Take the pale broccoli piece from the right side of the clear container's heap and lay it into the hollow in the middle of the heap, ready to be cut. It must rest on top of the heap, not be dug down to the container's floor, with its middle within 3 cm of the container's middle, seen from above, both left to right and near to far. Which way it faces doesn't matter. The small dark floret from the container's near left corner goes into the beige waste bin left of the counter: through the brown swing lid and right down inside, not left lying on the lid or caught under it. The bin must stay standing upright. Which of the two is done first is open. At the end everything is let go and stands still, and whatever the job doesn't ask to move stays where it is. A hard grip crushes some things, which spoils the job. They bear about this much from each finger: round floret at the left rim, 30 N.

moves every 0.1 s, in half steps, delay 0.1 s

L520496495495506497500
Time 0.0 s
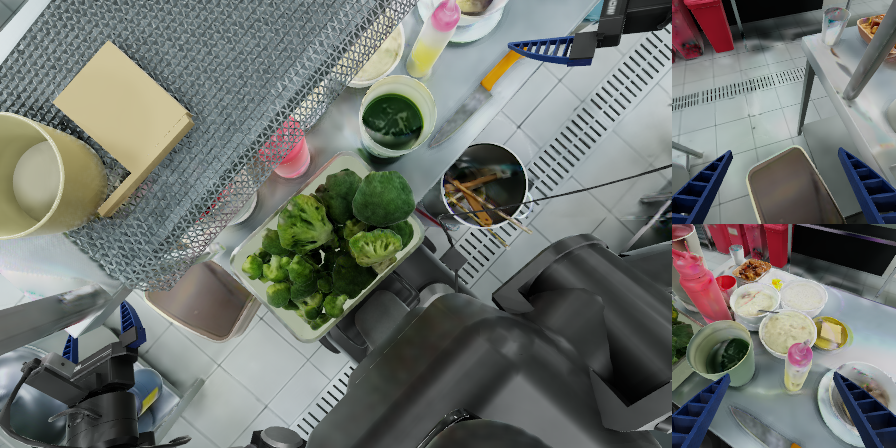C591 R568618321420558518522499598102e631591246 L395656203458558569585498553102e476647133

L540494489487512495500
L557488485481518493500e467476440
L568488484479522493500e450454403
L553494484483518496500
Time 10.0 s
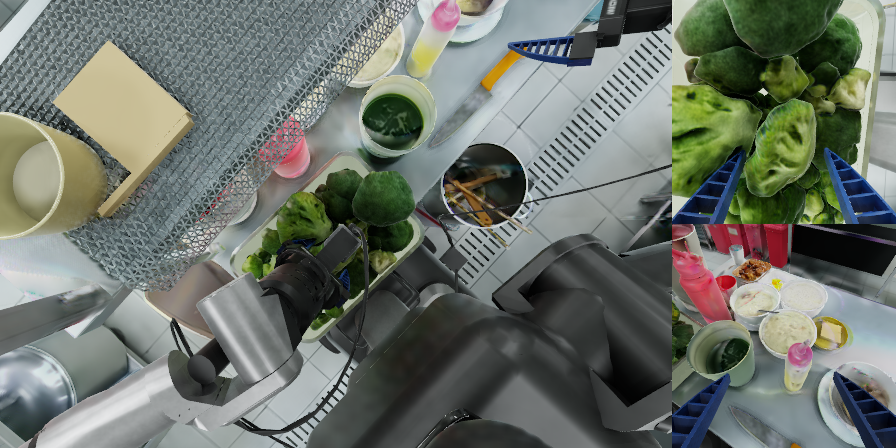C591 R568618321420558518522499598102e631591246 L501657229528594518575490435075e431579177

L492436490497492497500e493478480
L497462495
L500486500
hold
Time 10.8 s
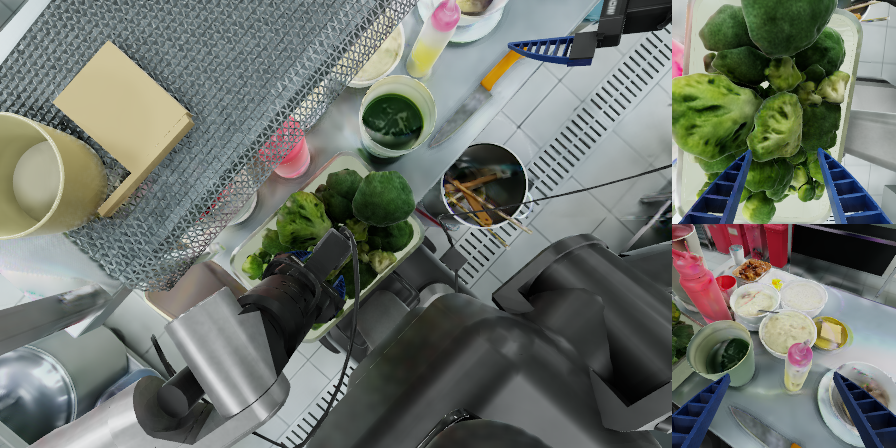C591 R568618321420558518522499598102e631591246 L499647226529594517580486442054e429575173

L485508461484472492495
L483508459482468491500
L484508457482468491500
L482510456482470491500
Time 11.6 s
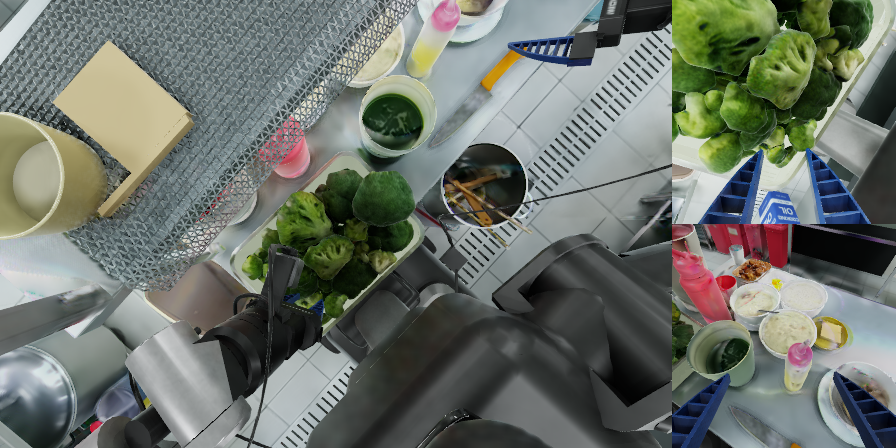C591 R568618321420558518522499598102e631591246 L492651210535593508593466486040e424576158

L493510478493486496500
L495510480491484494500
L495512480491486494500
L494510484493488496500
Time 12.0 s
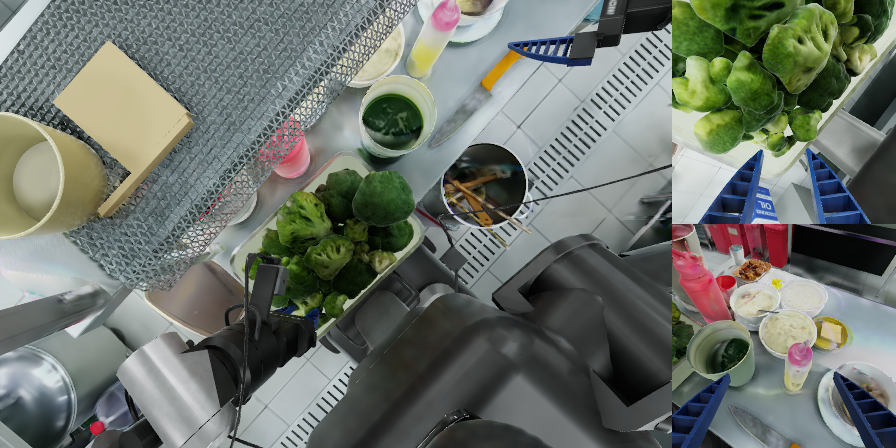C591 R568618321420558518522499598102e631591246 L491653205537593506593463499040e423576152

L495508488495490497500
L499506489497492497500
L499506489497492497500
L499506489497492497500
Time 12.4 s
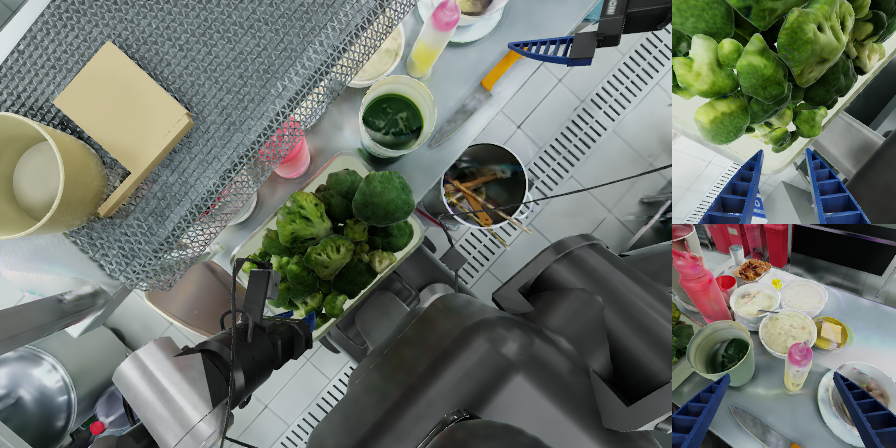C591 R568618321420558518522499598102e631591246 L489654203539592505592461506040e423577149

L499506489495492497500
L498506491496494499500
L499504496
hold
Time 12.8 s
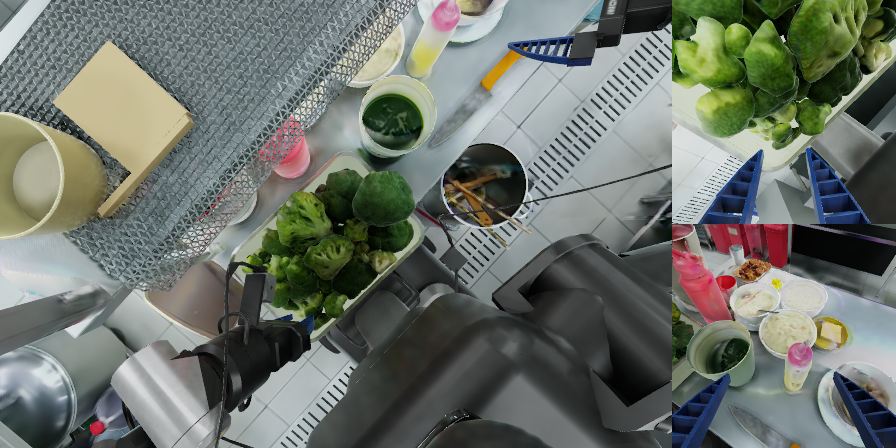C591 R568618321420558518522499598102e631591246 L489655201539592505591461511040e423577147

hold
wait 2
L504518499
L509536498
L514540495
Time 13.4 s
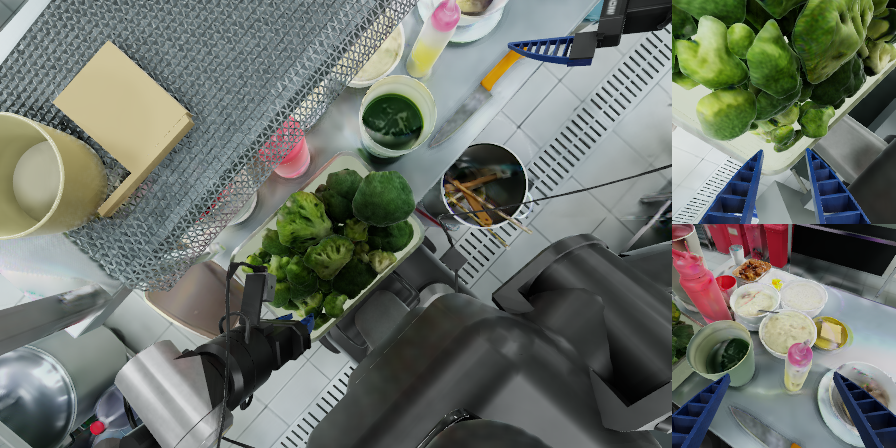C591 R568618321420558518522499598102e631591246 L489657201539592505591461512040e423578148

L515534498
L515530500
L512528501
L510526500
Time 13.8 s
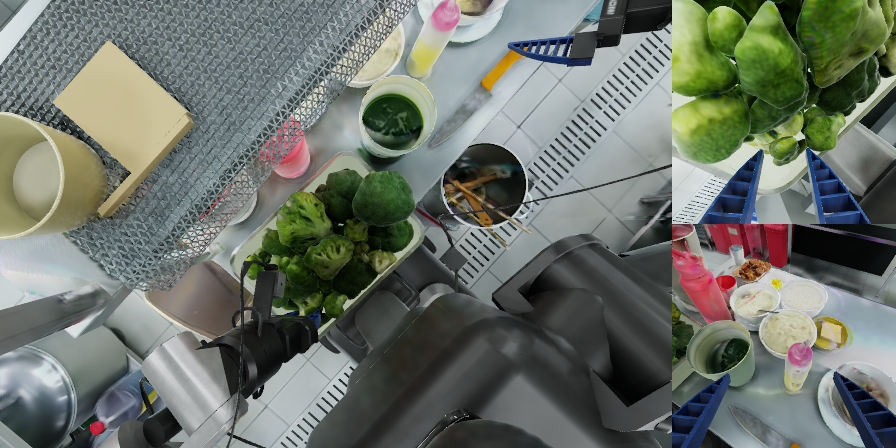C591 R568618321420558518522499598102e631591246 L492664201539592505591461512040e423583150

L512526501
L508516502499500498494
L504504501499500498494
L500500502500500500488
